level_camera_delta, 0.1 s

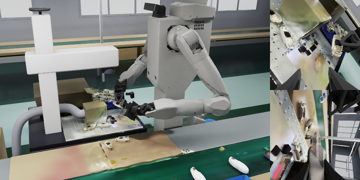R -113 750 1802, -4 27 -96, -5 -96 -27, 21. L -62 737 1627, -62 36 70, 37 -65 66, 42. Camera 870, 0 34 94, 100 0 0

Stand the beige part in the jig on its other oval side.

R506498502493491514495 L496501510511513497501
